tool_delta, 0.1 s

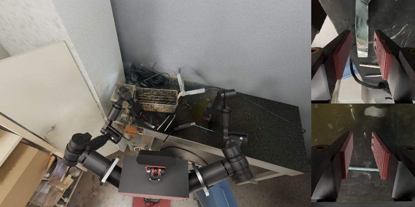R 462 1247 620, 5 100 2, 96 -4 -27, 25. L -62 1268 610, 40 89 -21, 47 0 88, 29. Camera 1314, 2 85 52, 100 -2 0

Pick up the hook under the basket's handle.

R526462523491513517501 L500500500500500500501
